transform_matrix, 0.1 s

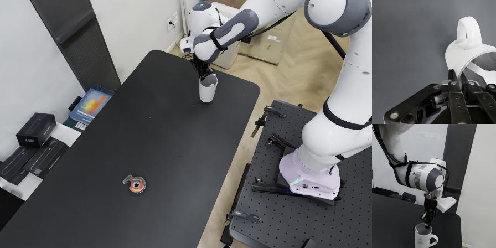R 510 -246 146, -7 1 -100, -93 37 7, 6. Camera 281 455 944, 21 -47 -86, -91 -41 0
matrix: -0.366 -0.928 -0.070 0.510 -0.930 0.367 0.006 -0.246 0.020 0.067 -0.998 0.146; gripper: 0.006

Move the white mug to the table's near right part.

matrix: -0.300 -0.953 -0.051 0.518 -0.954 0.300 0.015 -0.252 0.001 0.053 -0.999 0.133; gripper: 0.000
